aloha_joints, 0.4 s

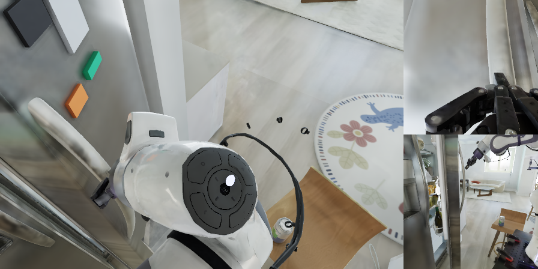R joints 53 -35 -50 -127 -27 145 -5, 594 -38 1274, 67 18 -72, -27 96 -2, 0. Camera 299 -35 1710, 50 -35 -79, -58 -82 0
[0.920, -0.619, -0.877, -2.212, -0.466, 2.532, -0.085, 0.00]

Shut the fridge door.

[1.109, -0.351, -0.947, -2.043, -0.301, 2.568, -0.038, 0.00]
